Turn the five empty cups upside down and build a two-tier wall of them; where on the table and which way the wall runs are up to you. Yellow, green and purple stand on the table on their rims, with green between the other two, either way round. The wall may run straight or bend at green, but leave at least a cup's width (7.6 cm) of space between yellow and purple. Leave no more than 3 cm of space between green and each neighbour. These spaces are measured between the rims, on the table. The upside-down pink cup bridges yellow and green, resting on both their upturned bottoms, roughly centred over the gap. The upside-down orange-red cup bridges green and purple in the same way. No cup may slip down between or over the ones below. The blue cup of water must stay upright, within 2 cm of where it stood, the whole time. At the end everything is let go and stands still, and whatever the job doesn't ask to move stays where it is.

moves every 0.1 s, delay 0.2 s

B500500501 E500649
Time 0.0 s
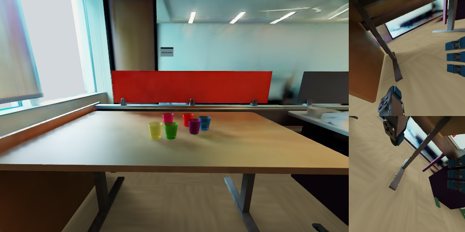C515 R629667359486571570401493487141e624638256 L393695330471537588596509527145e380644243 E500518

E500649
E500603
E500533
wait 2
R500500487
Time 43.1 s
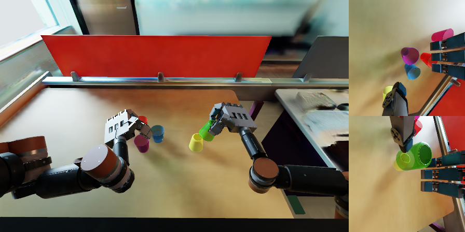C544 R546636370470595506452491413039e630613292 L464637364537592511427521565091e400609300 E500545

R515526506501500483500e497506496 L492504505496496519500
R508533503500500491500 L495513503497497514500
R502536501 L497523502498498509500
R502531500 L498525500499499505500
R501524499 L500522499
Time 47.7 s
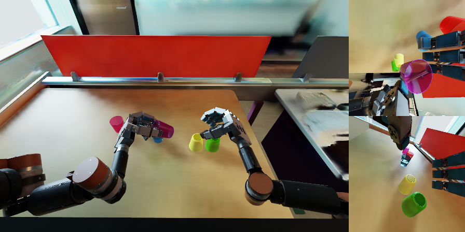C544 R536634364427568507461467414087e627623282 L481630361583555511459546579048e393620291 E500545

R485493492499501521500 L515499495503504480500
R485493491498501520500 L514500496503503482500
R485493492498501520500 L513500497503502484500
R486494493499501518500 L510500497502502488500
R488495494499501515500 L508500497501502491500
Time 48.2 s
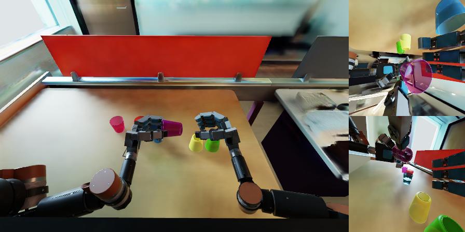C544 R527629360404527508479450416087e619628276 L490628358599513507488551585048e396625284 E500545

R490496495499501512500 L504500499501501495500
R492497496499500509500
R495499498500500505500
hold
hold
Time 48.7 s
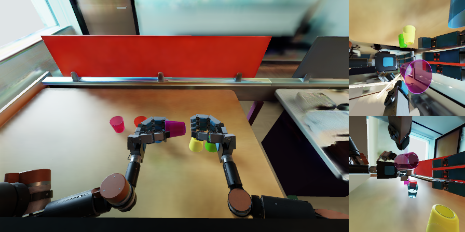C544 R521626357400503509491445417088e612630273 L493628358600502504495551586048e399626282 E500545

hold
hold
R492500501500498500500
R484501501500497500500
R481501501
R479500500
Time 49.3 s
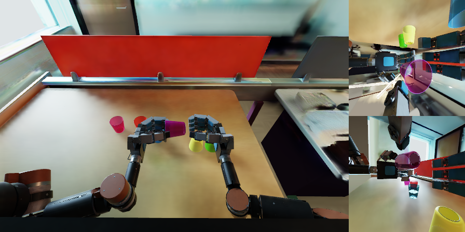C544 R519627357400503507493445417088e609630274 L493628358600502504495551586048e399626282 E500545

R481499499
R484499499
R488500499
R490500500
R495501503500500500460
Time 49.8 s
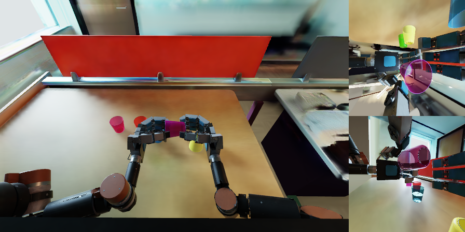C544 R509627357400503506493445417088e601629275 L493628358600502504495551586048e399626282 E500545

R499503506500500500460e499495508
R500503504500500500495e501496507
R499500501500500499491
L500499499500500500540
L500499498500500500540
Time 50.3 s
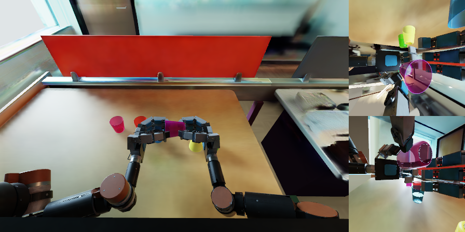C544 R507628359400502506493445417041e599627277 L493628358600502505495551586048e399626282 E500545

L501499497500500500525
L500498497500500500513
R515498501500500499500 L485498498500500500506
R530496501 L470500499
R534500505501499490500 L460503505500501507500
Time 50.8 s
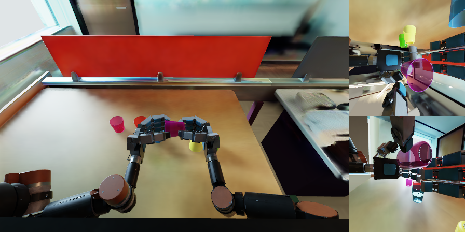C544 R508628359400503506493445417040e601627277 L491627357600501505495551586089e397626282 E500545

R534504508502499480500e541494511 L454504511501501513500
R534504508502500479500 L458503518502501517500
R532505508501499479500 L465505522502502521500
R533504509501499478500 L467504523503502522500
R533504508502500478500 L467504523503502522500
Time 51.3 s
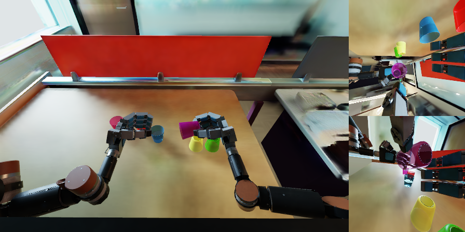C544 R526629361406533505479451416040e620625281 L470629362597524503486548587091e375621288 E500545

R532504508502499479500 L468503523502502521500
R531504508502499479500 L468504523502502522500
R532504509502500479500 L467504523503502522500
R532504508502499478500 L467503523503502522500
R531504508502499478500 L468504523502501522500e485465512
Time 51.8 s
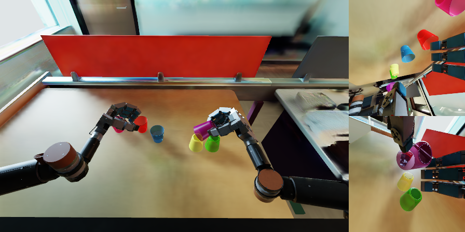C544 R544633366429570505461467414040e635619284 L453633375578563501472534590091e359605298 E500545

R531504508501499479500 L467504523502501521500e488468510
R531504508501499479500 L468503522503502522500
R531504508502500478500 L468504523503502522500
R531505507502499478500e510493500 L469504523502502521500
R530505508502499479500e510495498 L468504523502502522500e495489501
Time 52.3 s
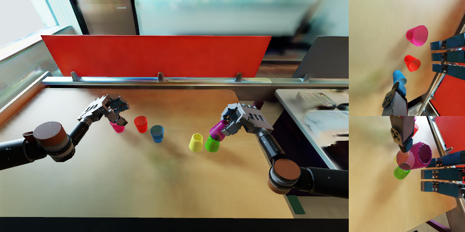C544 R561636370465594506453488413040e645611287 L435637388544590502464515592091e351589303 E500545

R528515507502500481500 L469504522502502521500e496495499
R525525506501499483500 L471505520502501519500
R514533503500500491500 L479513515502501514500
R503537501e493514492 L487522510501501509500
R500532499 L494525503500500505500e505523495
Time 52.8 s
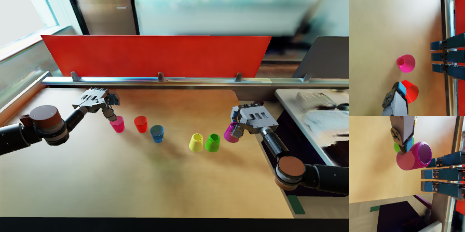C544 R576645373500600508453507412040e649608286 L419640399506600506465497594091e350584304 E500545

R501524499 L500522500e504527492
R501512500 L500513499
R500503500 L500504499
hold
hold
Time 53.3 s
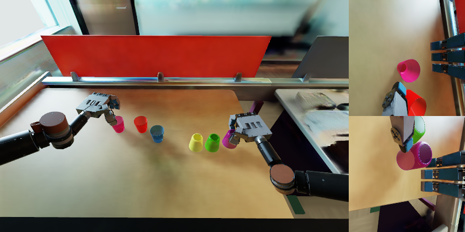C544 R577657373502600508453508412040e647612284 L416650401499600506466494594092e352591303 E500545

hold
R500505500500500499500 L499507498
R500510501501500498500 L498515496
R500511501 L499519497
R500511500 L500520498
R500509500 L500517499
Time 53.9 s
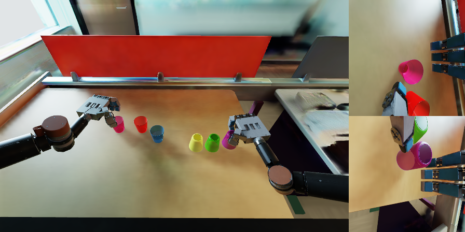C544 R576659373503600508453509412040e646613284 L416653401499600506466494594092e353593302 E500545

R500508500 L500515499
R500507500 L500512499
R500506500 L500509500
R500503500 L499505503500500500460
L498501505500500500460
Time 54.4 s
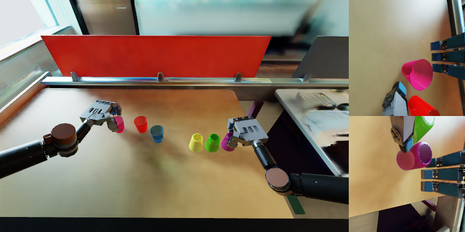C544 R577664373503600509453509412040e644614284 L416662400499600506466494594092e356600300 E500545

R499500498500500500540 L499500503500500500496
R498500497500500500540 L500500501500500500493
R499500498500500500527
R500500500500500500515
R500500500500500500506
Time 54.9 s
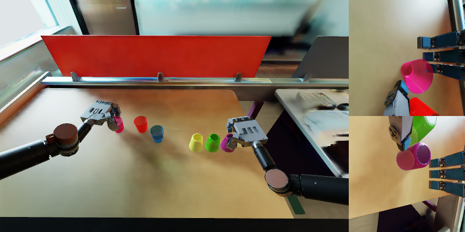C544 R576665373503600509453509412077e644615284 L415663402500600506466494594048e357600300 E500545

hold
hold
R499500499 L500484500
R499500498 L500469500
R499485498 L499455501
R500471499 L500446501
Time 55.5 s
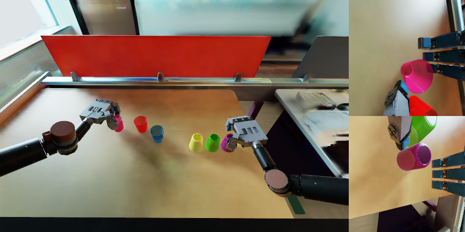C544 R576665372503600509453509412086e644614284 L416659401499600506466494594049e355597301 E500545

R498459500500500502500 L513449495500500492500
R495449500500500504500 L525455488499499485500
R485460497500500513500 L532474483498498482500e497516492
R476475494499501520500 L537490480499498479500e504535489
R475486492499501520500 L537499477498498477500
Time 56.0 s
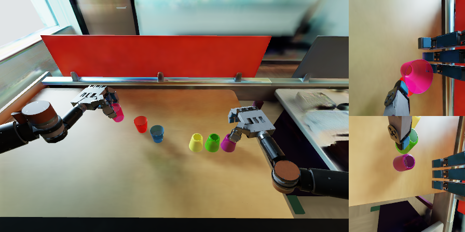C544 R574646372497600508453506412087e647611285 L423634397515599504465501593049e349586303 E500545

R474491491499501521500 L539499477498498478500
R475493492498501521500 L539499478498498478500
R474492492498501521500 L540499478497499478500
R475493492499501521500 L539499477497498479500
R474493492499501521500 L539498477498498479500
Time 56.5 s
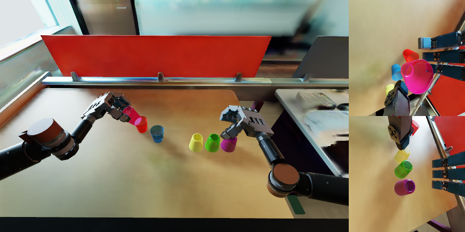C544 R559638368457590507453484413087e644616282 L445631385556583502466521592049e355604297 E500545

R474493492498501520500 L540499477498499478500
R474493492498501520500 L539499478498498478500e532526486
R474493492499501521500e480515489 L539499478497498478500e535524485
R474493491499501521500e478515489 L541499477497499479500
R474494491498501520500 L539499477498498479500
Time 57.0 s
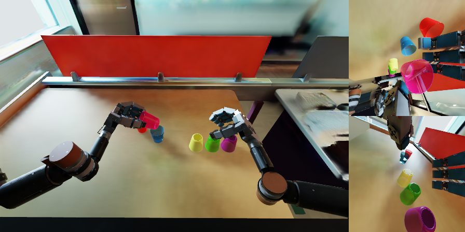C544 R545633364424564507462464414087e635623278 L466629373586551502475538589048e371620289 E500545

R473493492498501521500 L539499477498498479500
R474493492499501521500 L535500480497499481500
R474493492499501520500 L531499482498499483500
R477494493498501517500 L525499486499498487500
R480495493499501515500 L520501489498499490500
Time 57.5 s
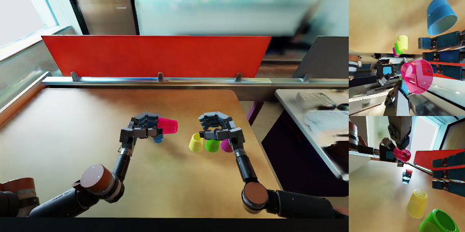C544 R530629360404527508479450416087e622629274 L486628361599514503490549587048e392630277 E500545

R483496494500501512500 L511500494499500495500
R486497495499500509500 L503500498
R493498498499500505500
R498500499 Le498498504
Le498498504
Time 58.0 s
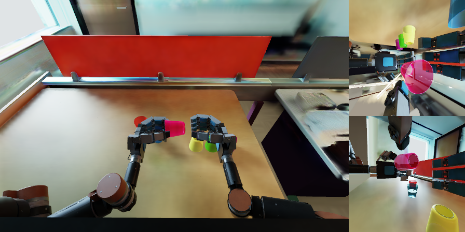C544 R522626357400504509491445417088e611631272 L493628358600502504495551586048e402631272 E500545

hold
hold
hold
hold
hold
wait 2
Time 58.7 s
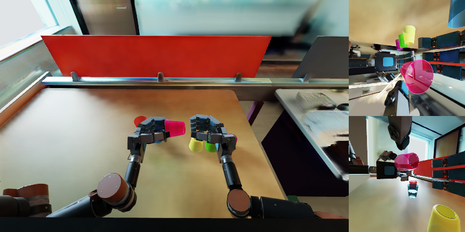C544 R521626357400503509491445417088e610631272 L493628358600502504495551586048e401631273 E500545

R492502502500497501500
R484503504500495501500
R481501502
R479500500
R481500499
R485499499
R488499499
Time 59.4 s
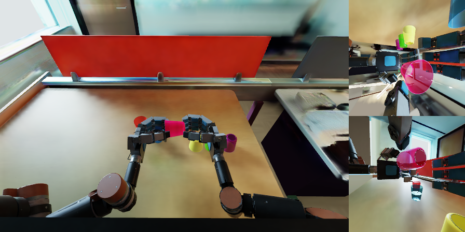C544 R512627358400502505495445417088e605630274 L493628358600502504495551586048e401631273 E500545

R490499500
R494502503500499500460e496495507
R498504506500499500460e499495509
R500502505501500500495
R500501501500500500491
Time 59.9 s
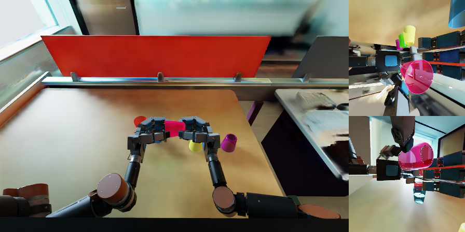C544 R507628359400502504496445417047e600628276 L493628357600502504495551586048e401631273 E500545

L500499499500500500540
L500499498500500500540
L500499498500500500525e498498504
L500498497500500500513e497498504
R514497501 L486498497500500500505
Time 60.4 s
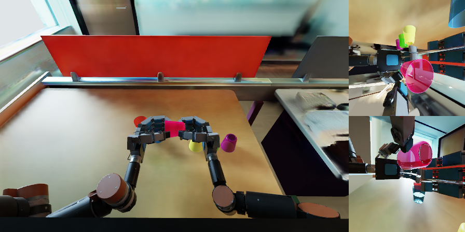C544 R507628359400502504496445417040e601628277 L493627357600502505495551586082e400631273 E500545

R528495502500500498500 L470500498
R526497505501500489500e530497509 L464503505501501507500
R519499507502500482500e525493513 L463504511501501514500
R516498508502499481500 L472504518502501518500
R515498508502499480500 L482505522502502521500
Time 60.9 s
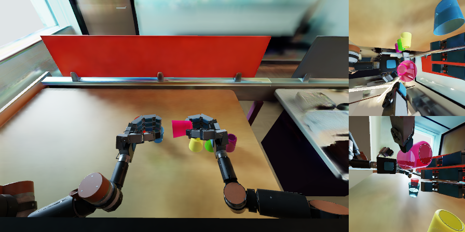C544 R516627360401515504489447416040e610627279 L480628358599510504492550586091e388631276 E500545

R515497507502500480500 L484504522502502521500
R515497507502500480500 L485503522503502521500
R514497508502499479500 L485504522503502522500e483472529
R514497508502499480500 L485504522502502521500e485470529
R514497507502500480500 L486503522502502522500
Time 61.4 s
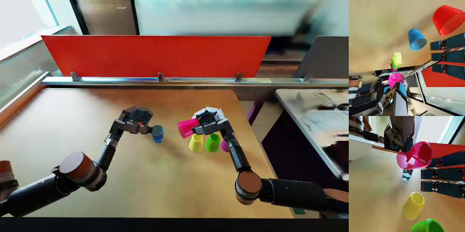C544 R524627364416554503470458414040e619622285 L470632369587549501476540589091e374621289 E500545

R513497507502500479500 L486503523503502522500
R512497507502499480500 L486503523503502521500
R513498507502499480500 L486505522502502521500
R513497507502499480500 L486504522502502521500
R513497507501499480500 L486504522502502522500
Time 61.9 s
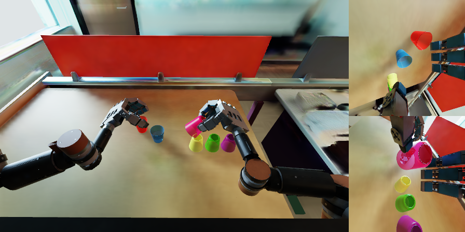C544 R532627368445583505457476413039e622615292 L462635382559581502466523591091e370607301 E500545

R513498507502500479500 L487504521502502522500
R513497507502499479500e493494506 L487504522502502521500
R512498506501499480500e493497503 L487504521502502520500
R511498506502500482500 L488504520502502520500
R507509505502499487500 L492513515502502515500e511504500
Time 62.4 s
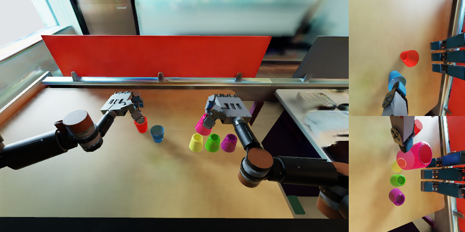C544 R540626372484599506452498412039e621609297 L455639394519598504464504593091e373595308 E500545

R504521503501499492500 L495522509501501509500e510517495
R503523501500500496500e497515489 L497526503499500504500
R501521500e497517487 L500522500
R500512499 L500512499
R500503499 L500503498
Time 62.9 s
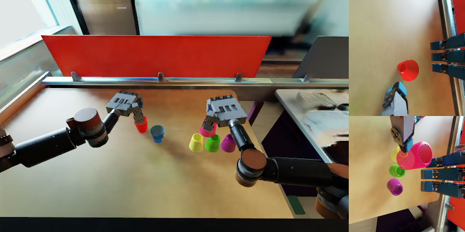C544 R543634373502600508454508412040e619610297 L451648400499600506466494594091e378597309 E500545

R500500500 L501501499
hold
hold
hold
hold
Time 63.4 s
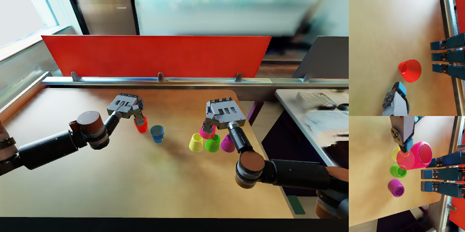C544 R543636373502600508453508412040e619612296 L451650400499600505466495594091e379599308 E500545

R500505500501500499500 L499508500
R500510500 L499516500
R500512500501500499500 L500519500
R500511500 L500519500
R500509500 L500517499
R500507500 L500514499
R500506500e498506495 L501511500
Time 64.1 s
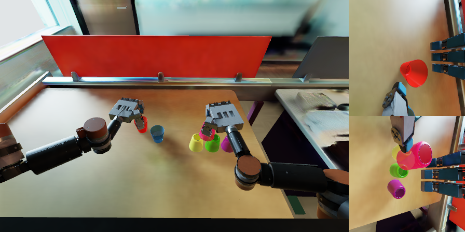C544 R543641373503599510453510412040e618614294 L451658400499600506466494594092e382603306 E500545

R500506500e498506494 L501510500
R500504499 L499505502500500500460
L498501505500500500460
R499500499500500500540 L499500504500500500496
R499500497500500500540 L500499501500500500493
